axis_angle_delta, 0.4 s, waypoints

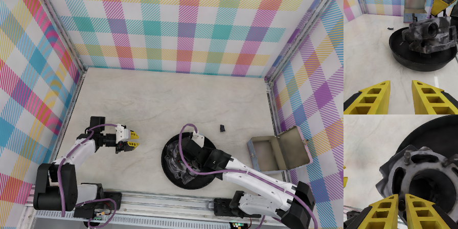R 187 -53 167, 44 36 -82, -11 -89 -44, 8. L 243 153 130, 17 -92 -35, -98 -18 1, 26. Camera -90 -10 1000, 48 1 -88, 5 -100 1

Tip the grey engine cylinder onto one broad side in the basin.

right position: -0.3 -0.3 -2.1; rotation: -0.77 0.63 0.00 2.0; gripper: 0.0
left position: 0.0 0.0 0.0; gripper: 2.7
